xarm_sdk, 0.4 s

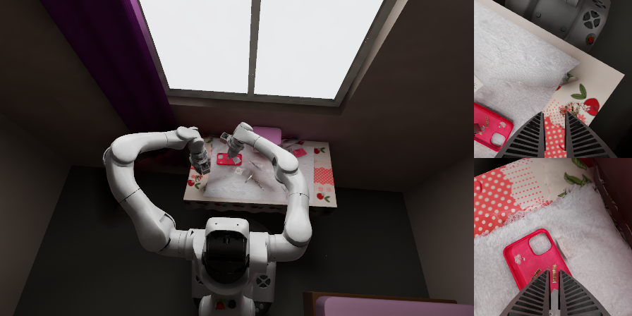R 589 42 25, 12 23 -97, 88 -47 0, 12. L 445 174 115, 0 0 -100, -47 88 0, 29. Camera -126 -44 1389, 46 3 -89, 4 -100 -1
right.set_servo_cartesian([588.9, 41.9, 24.7, 179.8, -15.0, 62.1])
right.set_gripper_position(86)
left.set_servo_cartesian([444.6, 173.8, 114.8, -179.9, -0.1, -151.9])
left.set_gripper_position(208)

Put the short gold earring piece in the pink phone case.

right.set_servo_cartesian([580.9, 22.7, 43.7, 179.8, -14.8, 62.8])
right.set_gripper_position(94)
left.set_servo_cartesian([444.7, 173.7, 114.9, -180.0, 0.0, -152.0])
left.set_gripper_position(216)
